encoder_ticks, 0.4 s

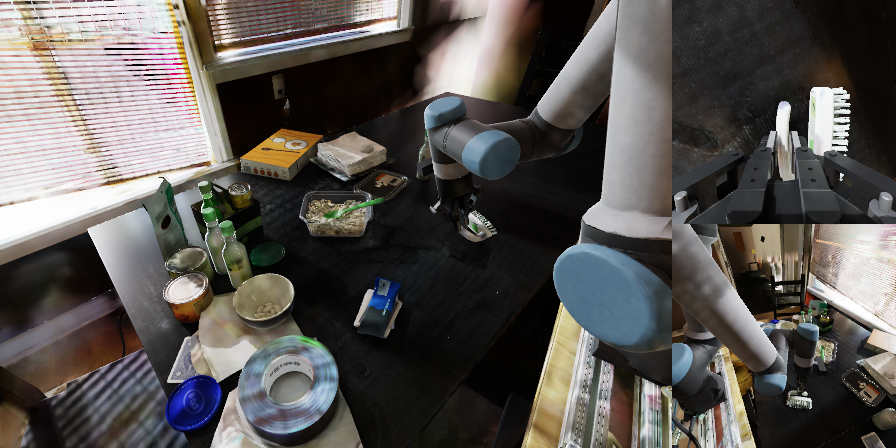R joints -216 -69 137 -156 -107 1, 351 -182 57, -21 -22 -95, -57 -77 30, 11. Camera 191 499 542, 50 -63 -60, -80 -60 -4
-411,1262,3606,277,826,2058,11

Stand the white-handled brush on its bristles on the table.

-541,1206,3469,679,1048,1747,0
